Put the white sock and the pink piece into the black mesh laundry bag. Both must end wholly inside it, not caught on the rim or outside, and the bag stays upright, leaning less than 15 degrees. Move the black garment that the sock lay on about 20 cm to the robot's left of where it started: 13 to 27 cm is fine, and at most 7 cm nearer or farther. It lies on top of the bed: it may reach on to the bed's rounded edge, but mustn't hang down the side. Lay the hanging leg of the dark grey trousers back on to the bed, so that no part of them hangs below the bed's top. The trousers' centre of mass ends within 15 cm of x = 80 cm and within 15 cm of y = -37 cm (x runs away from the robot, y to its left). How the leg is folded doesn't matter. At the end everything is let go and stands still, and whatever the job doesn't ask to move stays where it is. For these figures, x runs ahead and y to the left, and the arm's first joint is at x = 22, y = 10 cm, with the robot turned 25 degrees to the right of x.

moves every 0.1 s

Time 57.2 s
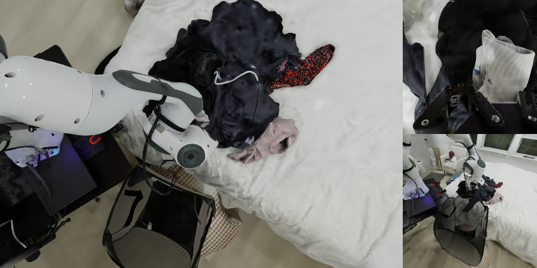C588 R490727271494593536488464593053e411583268

R499438487497500498490
R498434483495501498490
R496431480493501498490
R495429479492501498490
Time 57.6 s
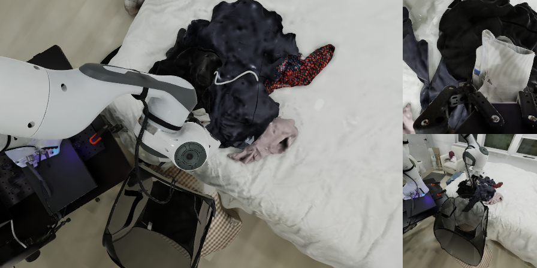C588 R490709269494595532488467594052e401575266

R495429478492501497490
R495429478492501497490
R495430478492501497490
R495431478492501497490
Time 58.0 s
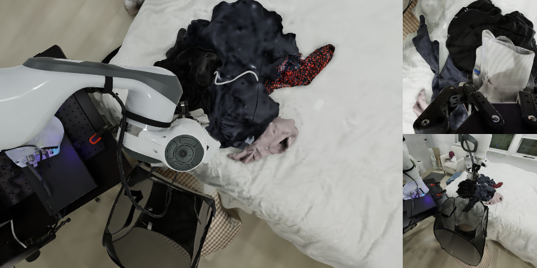C588 R489689265494597524487475596052e389567262

R497451482495501497490
R499470486497501497490
R501488489498501498490
R502498490
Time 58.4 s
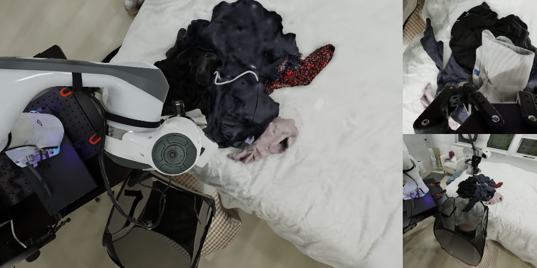C588 R487679263495597523488477597052e382564259

R504501491
R505500491
R506499491
R506499493
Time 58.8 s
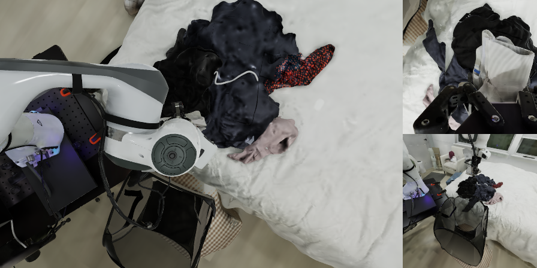C588 R487679262495598521488478597052e382564259

R506499496
R506499499
R505500500
R504500500
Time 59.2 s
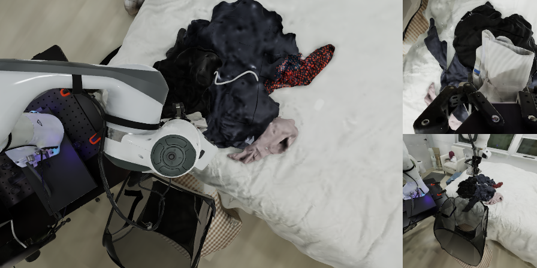C588 R488679261496598521488479597052e382564259

R503501500
R502501499
hold
hold
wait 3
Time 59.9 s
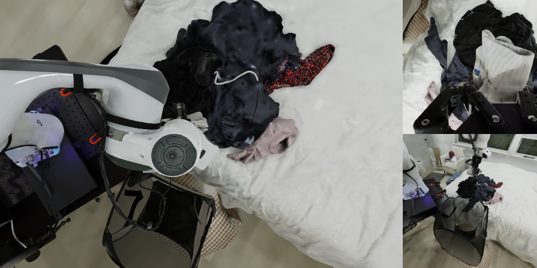C588 R488679261496598521488479597052e382564259

hold
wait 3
R496494488500508500490
R493489476499515501490
R490485466498522502490
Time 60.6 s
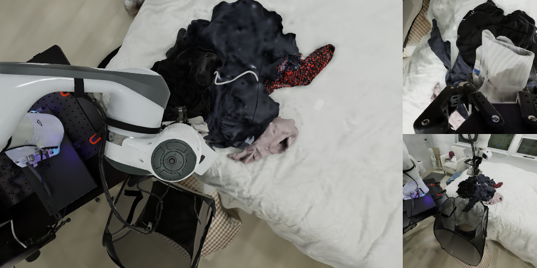C588 R489679257497598519496480598052e382564258

R486480463499525502490
R483479464499526502490
R479480465500527502490
R476482466500527503490
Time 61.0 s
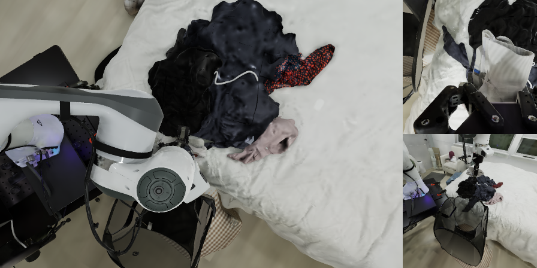C588 R488674244501599517521483596052e378563255

R476485467500527503490
R476487467500527504490
R476489467500527504490
R476492467500527504490
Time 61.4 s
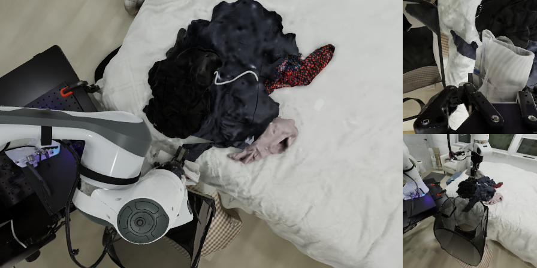C588 R484670231504599514547486587051e373562252

R475494466500527504490
R476496466500526504490
R476497466500526504490
R477497466500527503490
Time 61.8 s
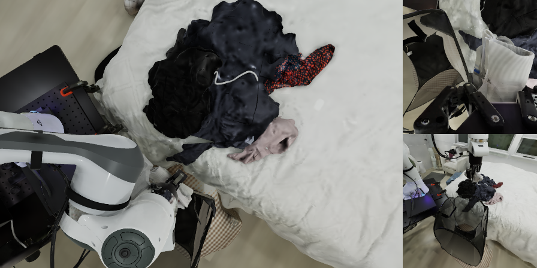C588 R480670218505599511569489572051e371562250

R478498466500527503490
R478498466500527503490
R479498466500527503490
R480498465500527503490
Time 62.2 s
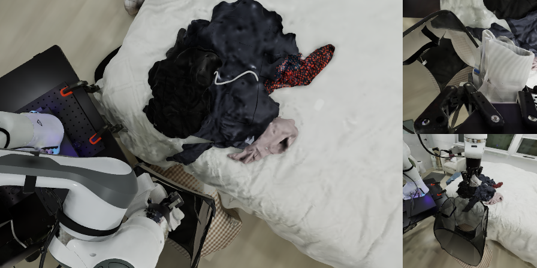C588 R475670206505600508586492551051e370562248

R482498465499527503490
R483498463499527503490
R485498463499527503490
R486499461498527503490
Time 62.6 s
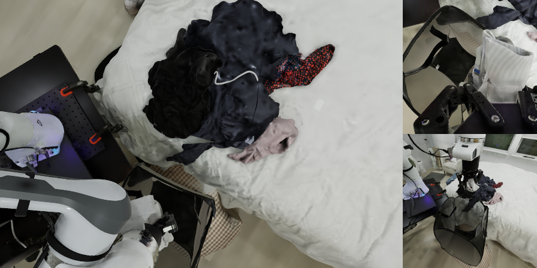C588 R470669194505600506596494526051e369562247

R487500460498527504490
R488503462498527504490
R489505463498527504490
R489509466498527505490
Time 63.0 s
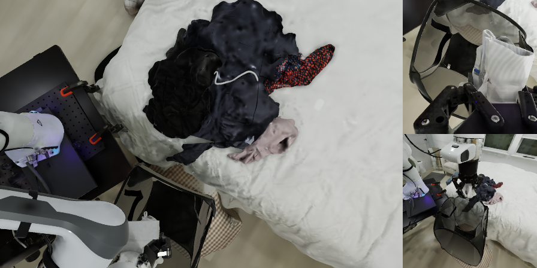C588 R467669182504600503600496500051e372563246

R490511468498527505490
R492515471498527504490
R494518474498528504490
R495528477499520502490
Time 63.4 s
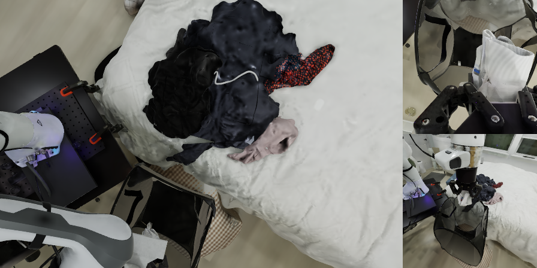C588 R463673173500600499597500475051e377564245

R497537479500513501490
R497544480501507500490
R497535486501504500490
R498538492
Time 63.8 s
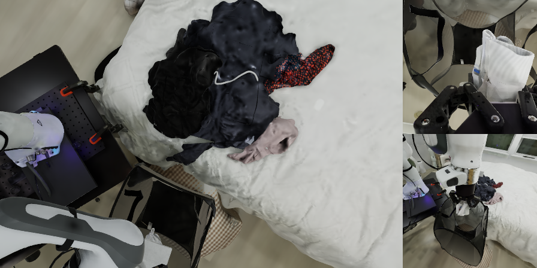C588 R462683167499600498594500466051e386567245

R500541497
R501546500
R500538502
R499541503
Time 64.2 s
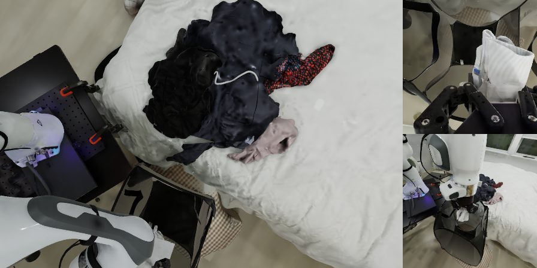C588 R462695166499600498594501466051e393571245

R500543504
R500548505502499499490
R499538504
R499540504
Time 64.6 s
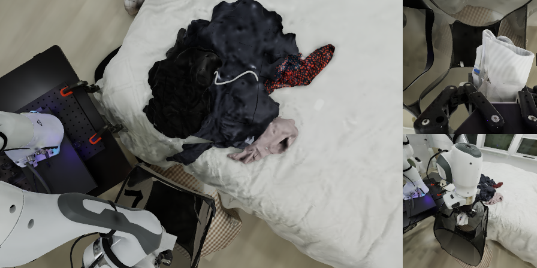C588 R462706166498600498594501466051e400575244

R500542504
R501547504502499498490
R500537503502499498490
R499540503
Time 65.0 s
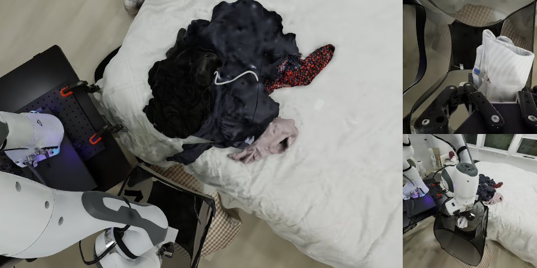C588 R461718166498600498594501466051e407580242

R501541502
R502546503
R502536502
R502539501
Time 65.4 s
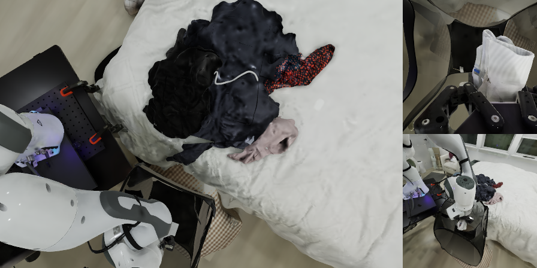C588 R461730167498600498594501466051e412586239

R503541501
R504544501
R503537501
R503534500
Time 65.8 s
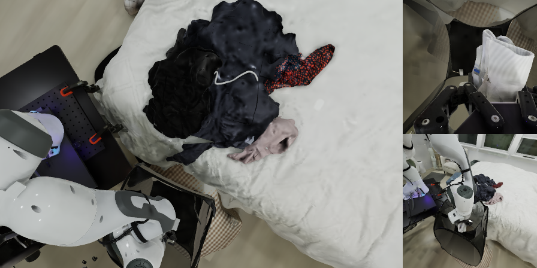C588 R461741167498600498594501466051e417593236

R504529501
R505525501
R504522502
R504519502
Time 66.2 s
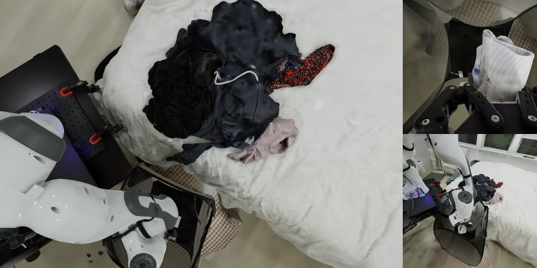C588 R461748166498600498594501466051e420598234

R503516502
R503513502
R503512503
R503511503
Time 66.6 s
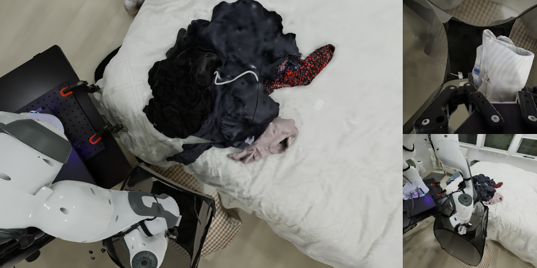C588 R461752166498600498594501466051e421601233

R503512503
R503509503
R502506503502499498537
R502504503502499498537
